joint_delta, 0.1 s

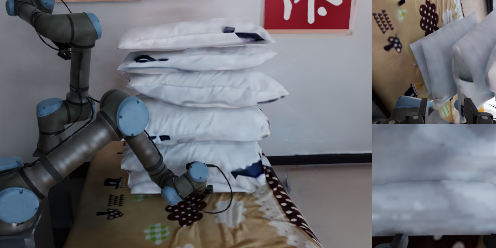R joints -63 -151 -89 -5 127 -52, 653 49 20, 4 70 -71, 100 -7 -1, 88. L joints 34 -72 -99 -142 70 68, 99 571 528, 67 -32 -67, 61 -29 74, 46. Camera 487 -1535 950, 7 93 -35, 100 -8 0

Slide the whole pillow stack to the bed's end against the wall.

R512495511505497513500 L500500500500500500501
